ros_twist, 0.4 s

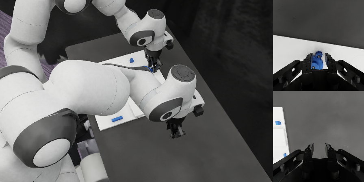R 415 -157 187, 0 0 -100, -4 -100 0, 32. L 548 264 39, 0 0 -100, 11 -99 0, 35. Camera 86 -585 1140, 24 54 -80, 91 -41 0

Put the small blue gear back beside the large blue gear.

right_twist: {linear: {x: 0.000, y: 0.000, z: 0.000}, angular: {x: 0.00, y: 0.00, z: 0.00}}
right_gripper: {position: 0.032}
left_twist: {linear: {x: 0.000, y: 0.000, z: 0.000}, angular: {x: 0.00, y: 0.00, z: 0.00}}
left_gripper: {position: 0.000}
